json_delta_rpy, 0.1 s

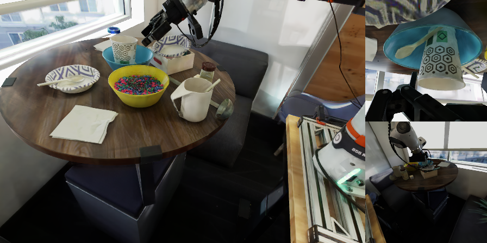R 708 -40 124, 63 38 -68, -52 85 0, 88. Camera 352 534 364, 22 -71 -66, -92 -38 10

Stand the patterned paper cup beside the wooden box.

{"arm": {"grip": 1.00}}
